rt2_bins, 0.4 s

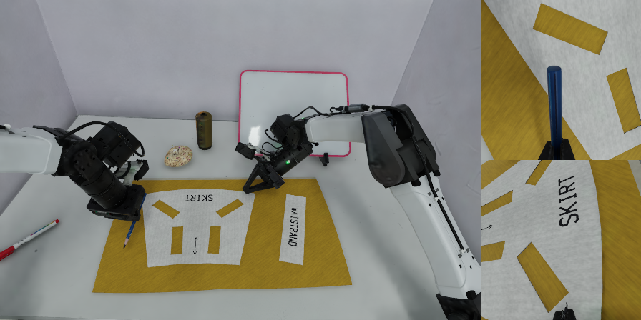R 392 -57 35, -27 77 -58, 90 -2 -44, 0. L 270 211 76, 23 -21 -95, -29 -95 14, 6. Camera -178 16 620, 76 -6 -65, -5 -100 4

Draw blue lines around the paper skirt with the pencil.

0 128 128 128 128 128 127 255 136 91 138 113 98 109 255
